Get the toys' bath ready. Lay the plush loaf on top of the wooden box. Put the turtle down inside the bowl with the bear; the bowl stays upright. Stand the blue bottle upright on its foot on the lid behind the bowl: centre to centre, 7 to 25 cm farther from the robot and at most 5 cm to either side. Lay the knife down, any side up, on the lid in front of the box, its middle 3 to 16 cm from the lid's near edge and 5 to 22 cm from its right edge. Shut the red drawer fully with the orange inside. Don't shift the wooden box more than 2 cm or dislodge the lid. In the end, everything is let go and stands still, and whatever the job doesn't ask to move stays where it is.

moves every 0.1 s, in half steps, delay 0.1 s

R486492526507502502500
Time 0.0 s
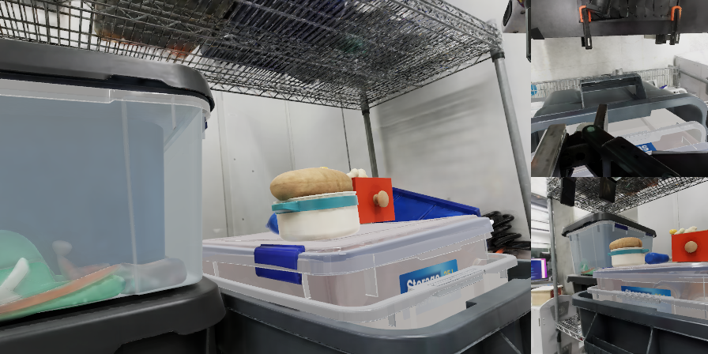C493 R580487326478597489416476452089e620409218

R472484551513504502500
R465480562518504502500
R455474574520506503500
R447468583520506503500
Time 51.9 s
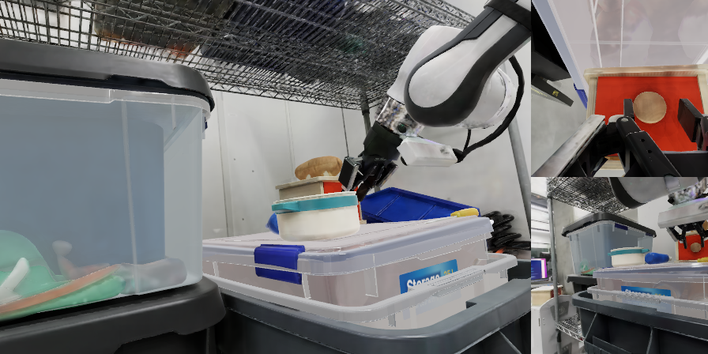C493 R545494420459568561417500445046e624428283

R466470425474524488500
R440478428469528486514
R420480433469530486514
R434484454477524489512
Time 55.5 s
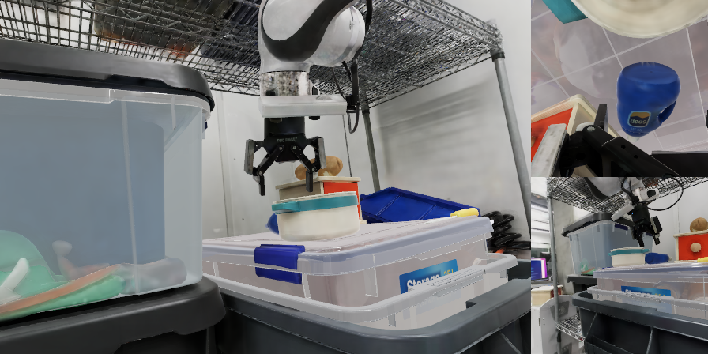C493 R510492401494594534401500483088e593433289

R503500497
R503500497
R503500497
R499522504500502500500
R497542514500506500500
R494558519
R489566523501506502500
R486558524501506504500
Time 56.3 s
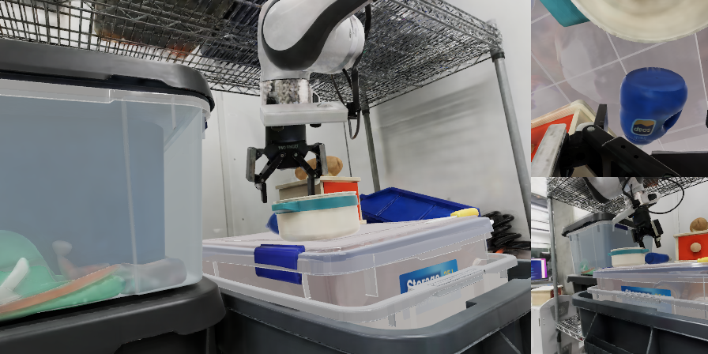C493 R511497401496594533401502483088e593434291

R482548528504504505500e503536531
R482536528505504507500e504534528
R479528525503504509500
R482518520502504510500
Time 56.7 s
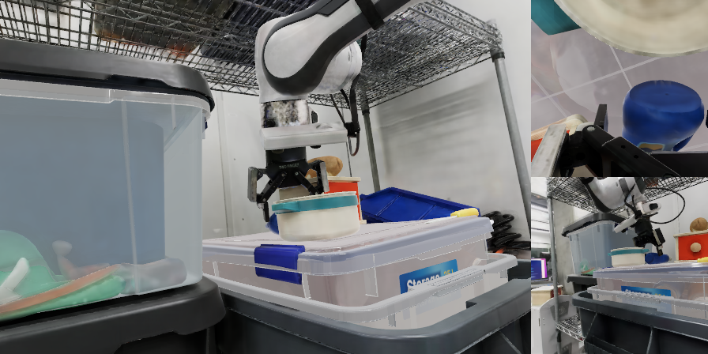C493 R511504403499594533401505484088e592437293

R483508517502504510500
R484500514502504510500
R483498512503504509500
R483496512503504509460
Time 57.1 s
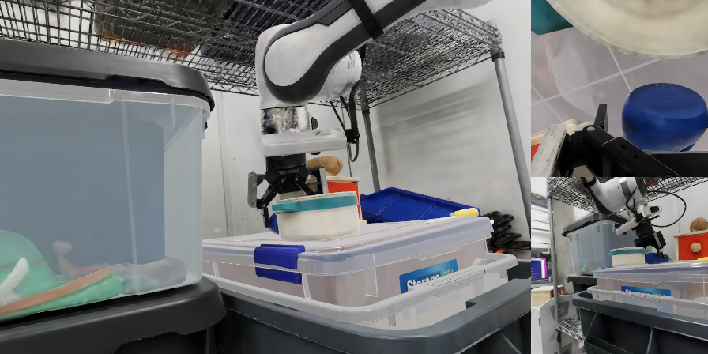C493 R511506404499594533401504484088e592439295

R483498511503504509460
R486500509502502510460
R492502507500502506460
R499494504499500504460
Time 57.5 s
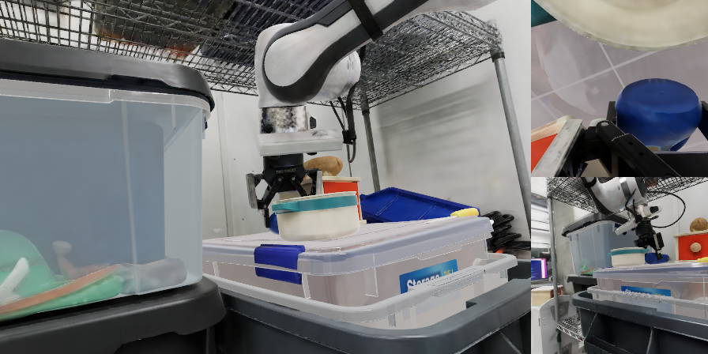C493 R509505405496594534401501485072e593440295

R503484501501500502460e515504505
R507472495500500500460e515498501
R509462490
R516454486
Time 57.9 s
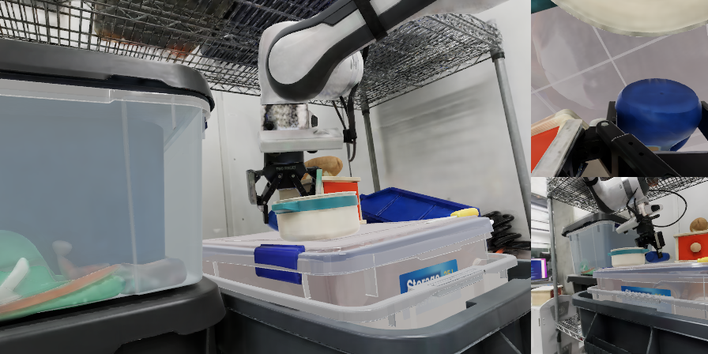C493 R509503406494593535401499486072e594440296

R518448480
R518460480497500492490
R516472479497498492490
R516484479497498492490
